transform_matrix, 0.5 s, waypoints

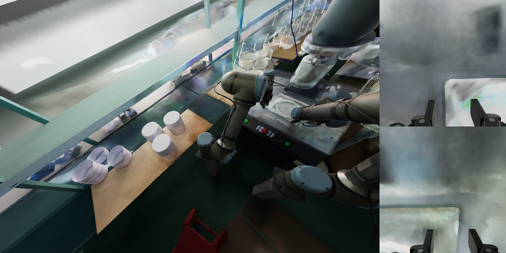R 504 -265 25, 12 23 -97, -88 47 0, 43. L 619 -47 25, -11 -20 -97, 88 -47 0, 44. Camera -291 50 877, 41 45 -79, 48 -85 -24
right matrix: -0.456 -0.882 0.121 0.504 -0.851 0.472 0.229 -0.265 -0.259 0.002 -0.966 0.025; gripper: 0.043
left matrix: 0.458 0.882 -0.111 0.619 0.859 -0.471 -0.199 -0.047 -0.228 -0.004 -0.974 0.025; gripper: 0.044

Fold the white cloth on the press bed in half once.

right matrix: -0.449 -0.886 0.119 0.503 -0.855 0.464 0.230 -0.266 -0.259 0.001 -0.966 0.016; gripper: 0.004
left matrix: 0.458 0.882 -0.109 0.619 0.859 -0.471 -0.200 -0.048 -0.228 -0.002 -0.974 0.016; gripper: 0.004
